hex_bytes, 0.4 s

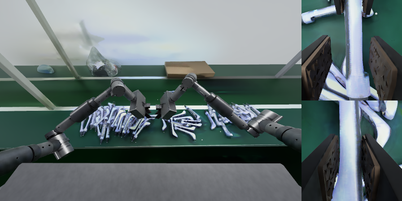R 47 561 393, -43 90 0, 0 -1 100, 17. L -12 550 394, 50 86 1, 0 1 -100, 31. Base. Camera 695, 0 73 69, 100 0 0

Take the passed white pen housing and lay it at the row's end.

7FC7FF8048027FC816D697F881E8BD7E07FC7FCE02800800800
